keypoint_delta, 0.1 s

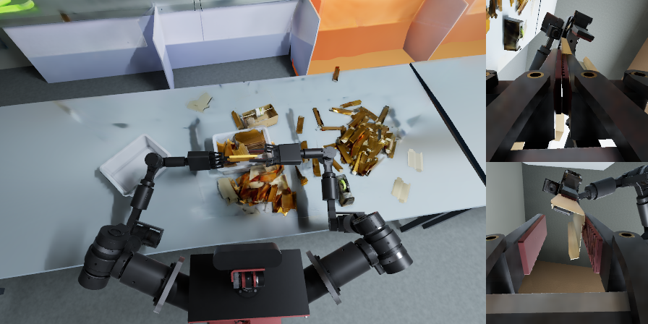R 41 1041 599, -100 -1 -6, 5 10 -99, 37. L -29 1062 591, 100 0 5, -1 -96 27, 1. Camera 1313, 0 88 48, 100 0 0

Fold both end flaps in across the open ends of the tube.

R502500499500500505501499496 L500503501499505499499497502
